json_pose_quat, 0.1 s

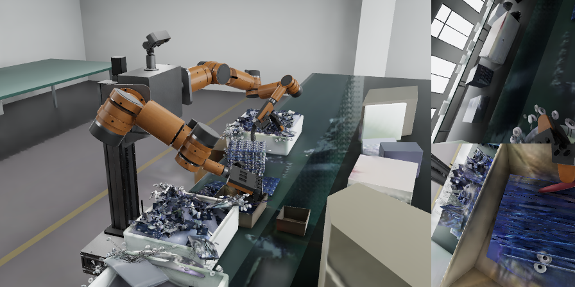R 426 -99 40, -30 26 -91, -83 39 39, 33, tips -96 -78 145, -94 -110 145, -68 -123 139, -38 -90 42, -19 -109 34. L 428 511 160, 77 0 -64, -31 -88 -37, 151, tips -95 46 167, -184 208 114, -160 232 110, -37 90 43, -18 109 35. Camera 855 -1678 901, -32 88 -34, 94 34 0
{"right": {"position": [0.426, -0.099, 0.040], "rotation": [0.061, 0.517, -0.831, -0.197], "gripper": 0.033, "thumb": [-0.096, -0.078, 0.145], "index": [-0.094, -0.110, 0.145], "middle": [-0.068, -0.123, 0.139], "ring": [-0.038, -0.090, 0.042], "little": [-0.019, -0.109, 0.034]}, "left": {"position": [0.428, 0.511, 0.160], "rotation": [0.106, -0.876, 0.225, -0.414], "gripper": 0.151, "thumb": [-0.095, 0.046, 0.167], "index": [-0.184, 0.208, 0.114], "middle": [-0.160, 0.232, 0.110], "ring": [-0.037, 0.090, 0.043], "little": [-0.018, 0.109, 0.035]}}

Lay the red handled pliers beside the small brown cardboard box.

{"right": {"position": [0.428, -0.101, 0.041], "gripper": 0.031, "ring": [-0.038, -0.090, 0.041]}, "left": {"thumb": [-0.094, 0.046, 0.167], "index": [-0.183, 0.207, 0.115], "little": [-0.019, 0.109, 0.035]}}
